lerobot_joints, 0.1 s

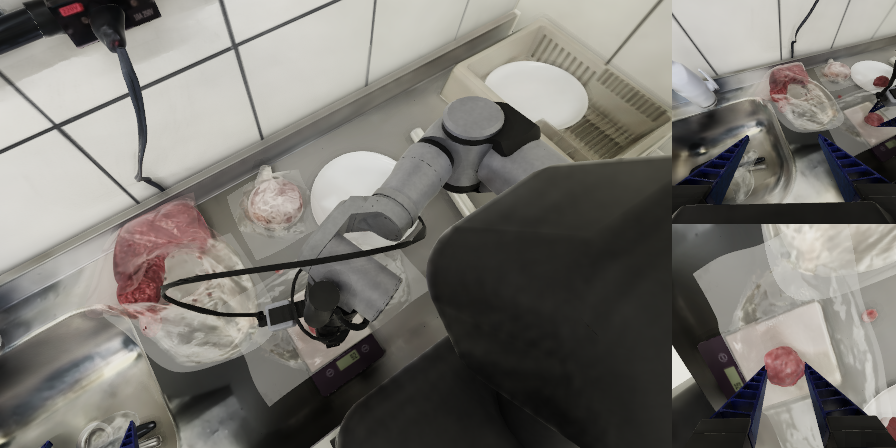R joints -89 -24 72 -114 -74 85 -50, 234 73 37, 7 19 -98, 94 -35 0, 51. L joints 64 50 69 -129 126 53 136, 247 419 208, 77 -31 -56, -37 -93 1, 103. Camera 111 129 750, 35 -24 -91, -56 -83 0
{"right_j1.pos": -89.1, "right_j2.pos": -23.9, "right_j3.pos": 72.1, "right_j4.pos": -114.4, "right_j5.pos": -74.0, "right_j6.pos": 85.1, "right_j7.pos": -49.9, "right_grip.pos": 49, "left_j1.pos": 64.3, "left_j2.pos": 49.6, "left_j3.pos": 69.4, "left_j4.pos": -128.8, "left_j5.pos": 126.4, "left_j6.pos": 53.0, "left_j7.pos": 136.4, "left_grip.pos": 100}

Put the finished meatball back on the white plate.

{"right_j1.pos": -90.4, "right_j2.pos": -25.0, "right_j3.pos": 70.2, "right_j4.pos": -115.3, "right_j5.pos": -76.5, "right_j6.pos": 86.4, "right_j7.pos": -49.8, "right_grip.pos": 47, "left_j1.pos": 64.3, "left_j2.pos": 49.6, "left_j3.pos": 69.4, "left_j4.pos": -128.8, "left_j5.pos": 126.4, "left_j6.pos": 53.0, "left_j7.pos": 136.4, "left_grip.pos": 100}
